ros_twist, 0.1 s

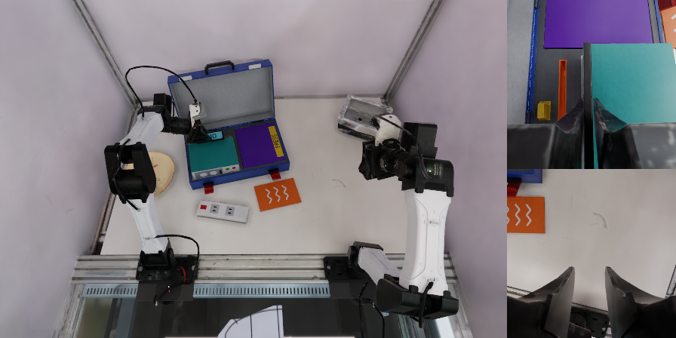R 220 -302 284, 67 19 -72, 26 -97 -1, 30. L 443 188 133, 18 -87 -46, -98 -21 2, 7. Camera -179 -3 962, 50 3 -86, 0 -100 -3

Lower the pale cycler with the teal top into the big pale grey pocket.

right_twist: {linear: {x: 0.000, y: 0.000, z: 0.000}, angular: {x: 0.00, y: 0.00, z: 0.00}}
right_gripper: {position: 0.030}
left_twist: {linear: {x: -0.001, y: 0.001, z: 0.006}, angular: {x: 0.00, y: 0.00, z: 0.00}}
left_gripper: {position: 0.000}
